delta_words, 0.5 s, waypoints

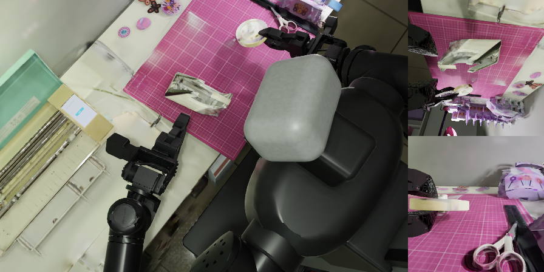R 196 1153 676, -80 35 48, 30 94 -19, 18. L -50 994 316, 30 62 72, 25 -78 57, 38. Camera 1216, 0 96 27, 100 0 0

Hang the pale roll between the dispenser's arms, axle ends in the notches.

R down 1 near 3 ccw 1 close 18 L near 4 tipaway 0 open 1
